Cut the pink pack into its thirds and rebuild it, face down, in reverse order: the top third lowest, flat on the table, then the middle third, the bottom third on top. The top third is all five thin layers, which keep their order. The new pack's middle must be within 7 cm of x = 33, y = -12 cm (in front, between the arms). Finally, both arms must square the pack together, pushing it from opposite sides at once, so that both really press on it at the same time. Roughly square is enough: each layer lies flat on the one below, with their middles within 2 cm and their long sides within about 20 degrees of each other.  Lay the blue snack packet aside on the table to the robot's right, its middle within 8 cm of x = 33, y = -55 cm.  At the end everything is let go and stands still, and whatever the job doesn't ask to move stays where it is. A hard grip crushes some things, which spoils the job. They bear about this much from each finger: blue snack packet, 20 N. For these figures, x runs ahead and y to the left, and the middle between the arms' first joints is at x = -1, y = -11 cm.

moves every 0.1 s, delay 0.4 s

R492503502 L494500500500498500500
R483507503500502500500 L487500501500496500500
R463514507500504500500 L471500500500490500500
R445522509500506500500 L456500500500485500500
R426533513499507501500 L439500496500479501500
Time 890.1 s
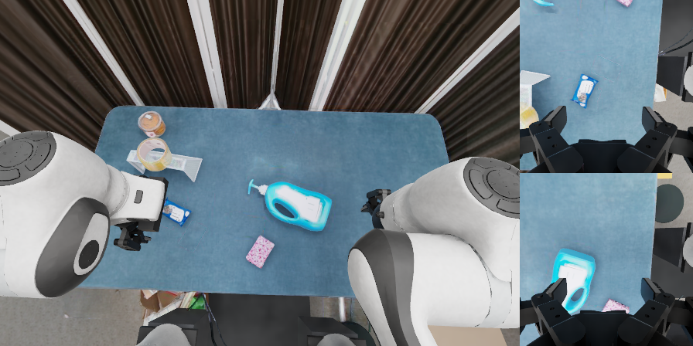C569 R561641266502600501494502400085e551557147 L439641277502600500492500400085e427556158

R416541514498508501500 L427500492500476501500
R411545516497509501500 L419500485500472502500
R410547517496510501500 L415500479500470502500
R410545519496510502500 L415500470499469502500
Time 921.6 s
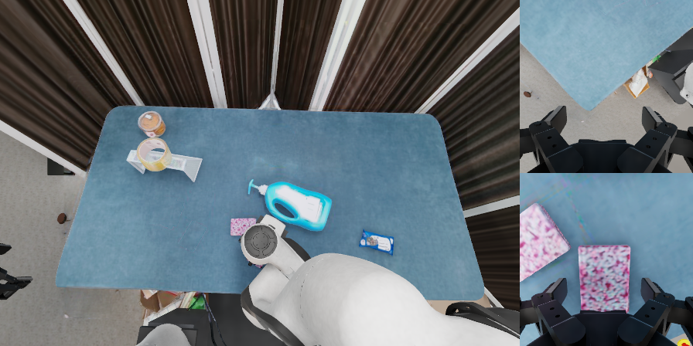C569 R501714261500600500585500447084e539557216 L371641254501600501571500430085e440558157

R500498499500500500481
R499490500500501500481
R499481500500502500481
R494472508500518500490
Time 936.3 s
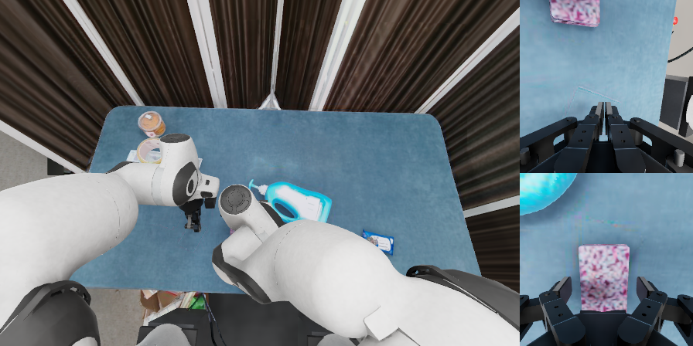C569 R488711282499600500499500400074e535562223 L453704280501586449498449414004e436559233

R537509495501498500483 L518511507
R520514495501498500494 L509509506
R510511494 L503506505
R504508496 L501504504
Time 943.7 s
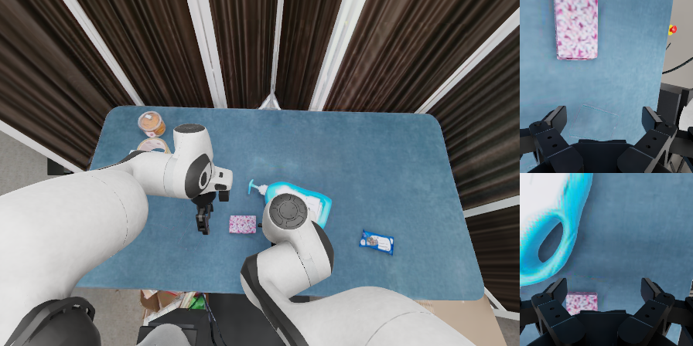C569 R513693272499600501500501400085e547550196 L461697283501587450500450413085e438558230

R498503502 L502503502
R498503502 L502503502
R498503502 L502503502
R498502502 L502503502
R498502502 L502502503
R498502502 L502501503
R498502502 L501500503
R499501502 L501500502
hold
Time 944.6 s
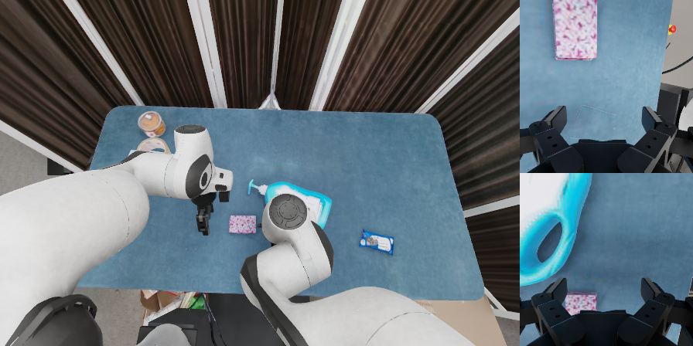C569 R513693271500600501500501400085e547550196 L461697283501587450500450413085e438558231

hold
hold
hold
hold
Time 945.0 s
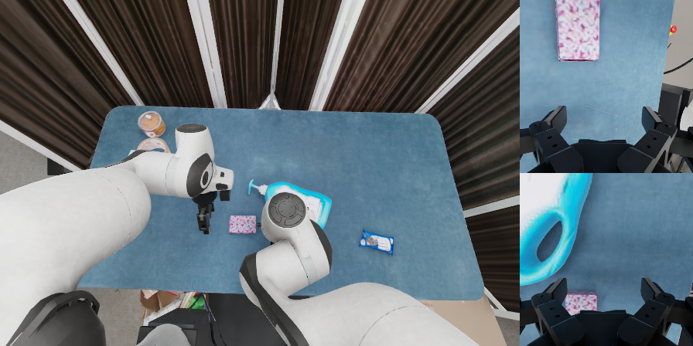C569 R512694272499600500500500400085e547550197 L461698283501587450499450413085e438559232

hold
hold
hold
hold
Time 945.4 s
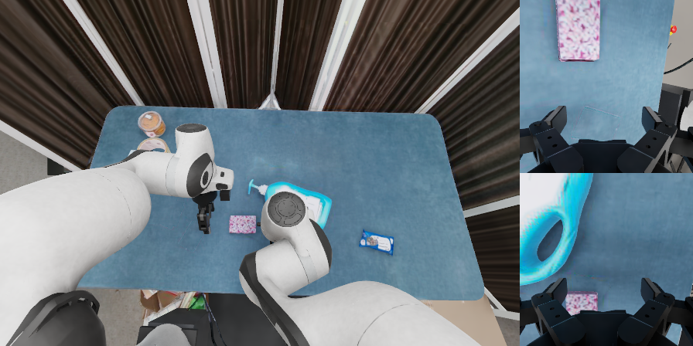C569 R512694272499600500500500400085e546550197 L461698283501587450499450413085e438559232

hold
hold
hold
hold
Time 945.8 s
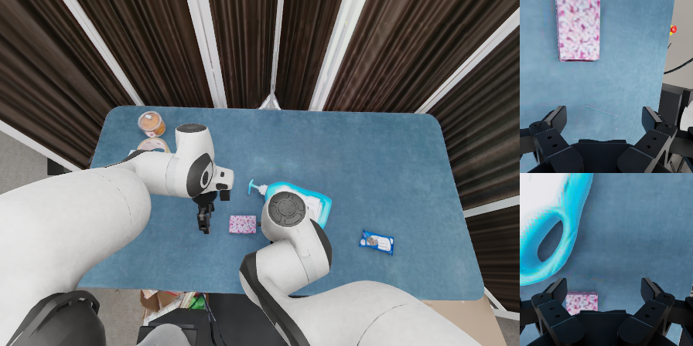C569 R512694272499600500500500400085e547550197 L461698283501587450499450413085e438559232

hold
hold
hold
hold
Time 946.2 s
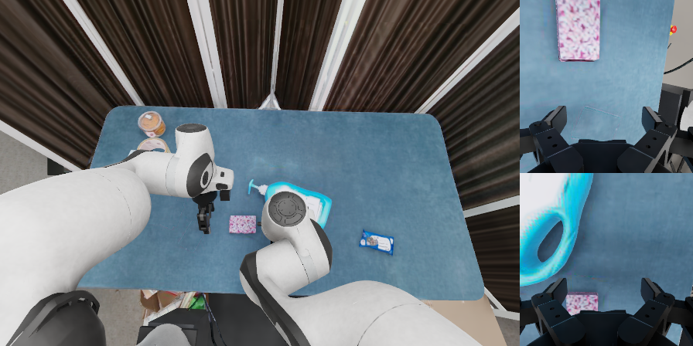C569 R512694272499600500500500400085e547550197 L461698283501587450499450413085e438559232

done
